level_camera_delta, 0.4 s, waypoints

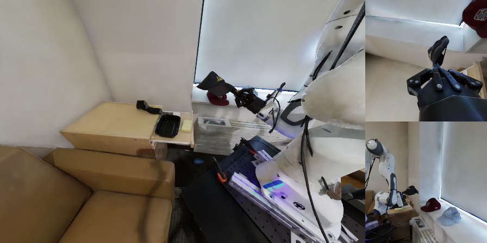R 304 216 561, -63 -21 75, -3 97 25, 1. Camera 480, 3 63 78, 100 -5 0

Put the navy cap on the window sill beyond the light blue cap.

R669490529503529505499
